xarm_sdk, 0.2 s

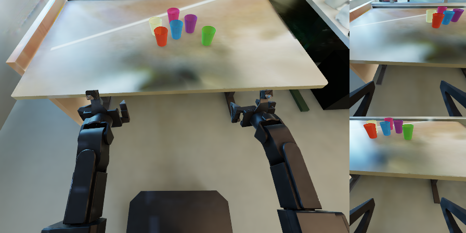R 553 -241 117, 91 13 -39, 14 -99 0, 99. L 533 257 145, 92 10 -38, 11 -99 -1, 99. Base. Camera 219 26 602, 50 0 -87, -1 -100 0
right.set_servo_cartesian([552.8, -241.0, 117.4, 179.6, -67.3, 8.4])
right.set_gripper_position(841)
left.set_servo_cartesian([533.0, 256.5, 144.8, -178.9, -67.7, 5.2])
left.set_gripper_position(839)
base.move(0.0, 0.0, 0.0)

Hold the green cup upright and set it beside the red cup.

right.set_servo_cartesian([553.0, -241.0, 117.6, 179.7, -67.3, 8.3])
left.set_servo_cartesian([533.0, 256.6, 144.8, -178.8, -67.7, 5.2])
base.move(9.5, -3.7, 0.0)
